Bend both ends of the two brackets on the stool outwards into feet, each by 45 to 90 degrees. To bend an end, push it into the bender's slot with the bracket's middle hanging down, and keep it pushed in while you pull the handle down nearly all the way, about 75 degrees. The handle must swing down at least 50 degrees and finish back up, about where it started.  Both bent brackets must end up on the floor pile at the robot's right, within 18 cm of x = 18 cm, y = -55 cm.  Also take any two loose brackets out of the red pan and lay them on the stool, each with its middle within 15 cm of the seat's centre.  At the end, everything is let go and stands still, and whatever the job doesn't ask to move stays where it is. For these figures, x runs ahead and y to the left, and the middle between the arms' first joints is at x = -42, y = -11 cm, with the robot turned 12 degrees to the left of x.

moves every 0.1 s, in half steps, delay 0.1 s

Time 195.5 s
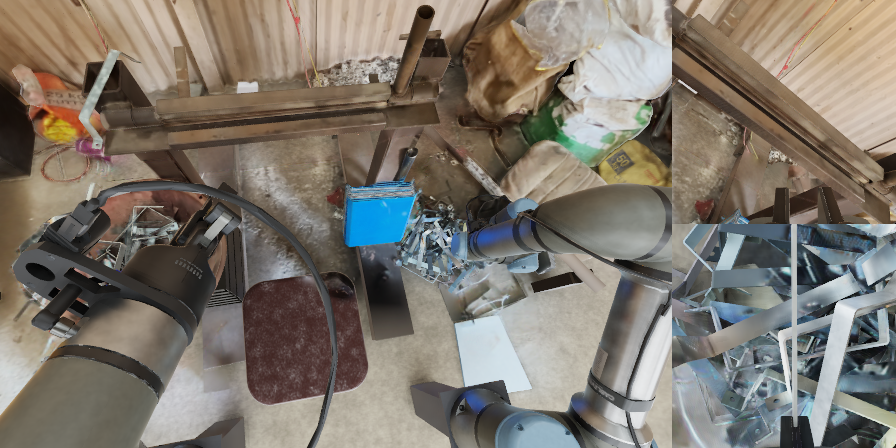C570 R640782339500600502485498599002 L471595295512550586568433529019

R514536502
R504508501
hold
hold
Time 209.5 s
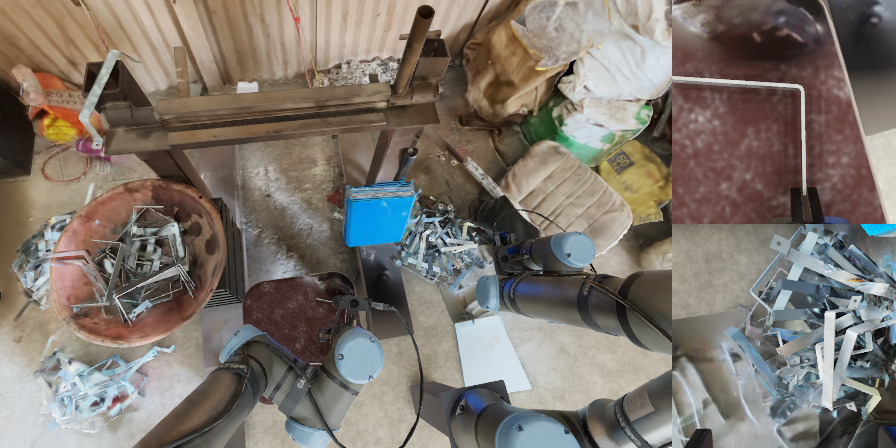C570 R632739313497598517485482597086 L517717259501599516599500490002

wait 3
L499504499
L499506499
L500504500
L500504500
L500504500
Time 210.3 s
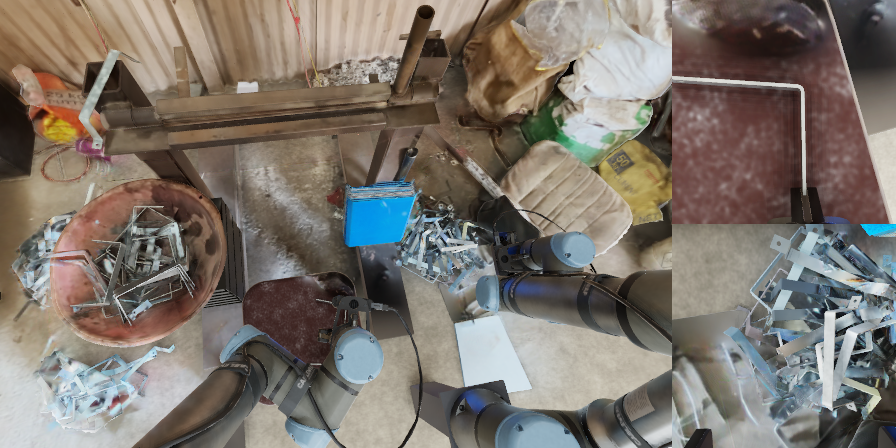C570 R632739313497598517485482597086 L517718259501599515599500490002

hold
L500504500
L500504500
hold
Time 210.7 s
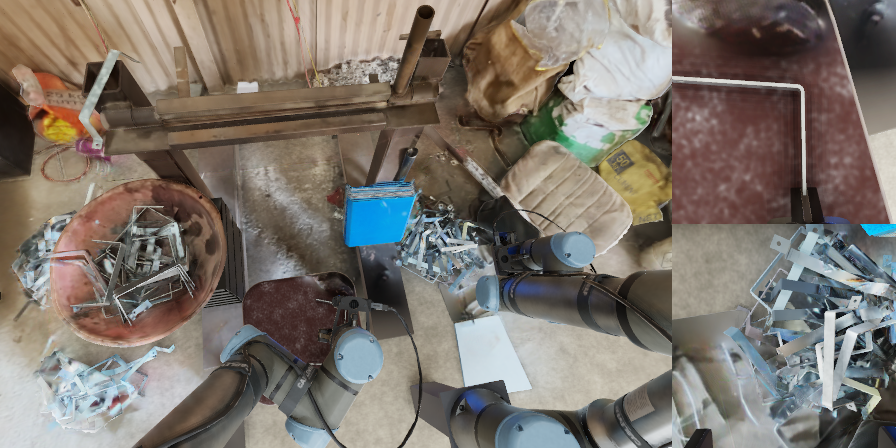C570 R632739313497598517485482597086 L517719259501599515599500490002

L500504500
L500504500
L500504500
L500504500
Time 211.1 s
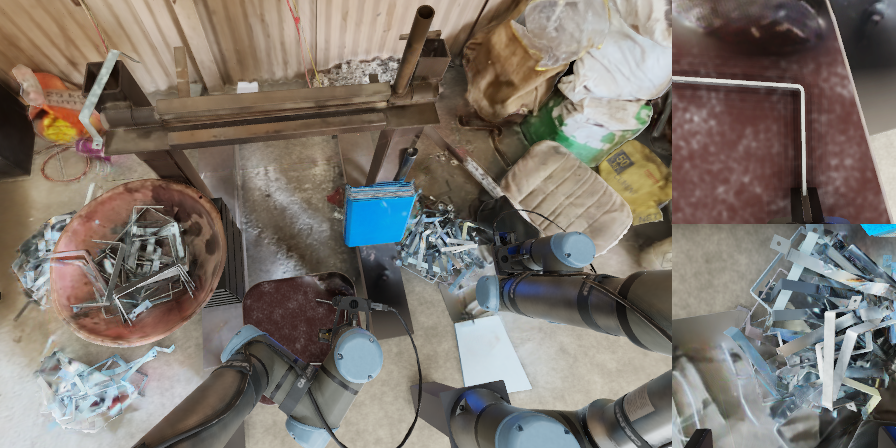C570 R632739313497598517485482597086 L517719259501599515599500490002

L500506500
L500500500
L500500500
L499498499
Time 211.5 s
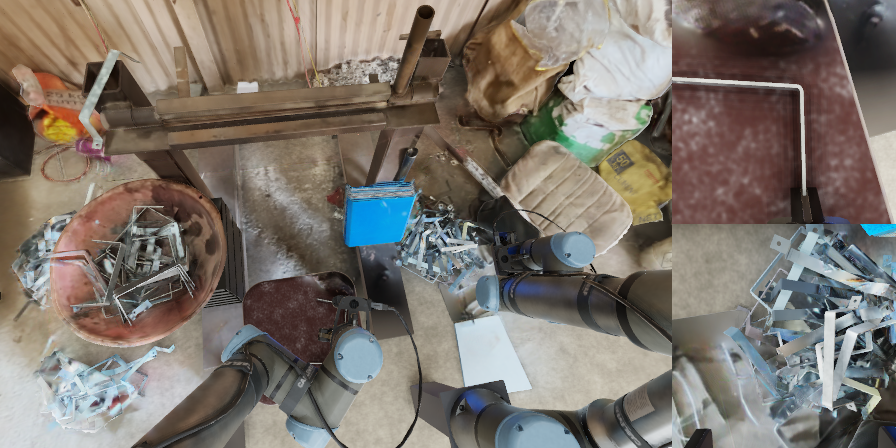C570 R632739313497598517485482597086 L517719260502599516599500490002

hold
L500498500500500500517
L501498501501500499517
L501498501501500499516
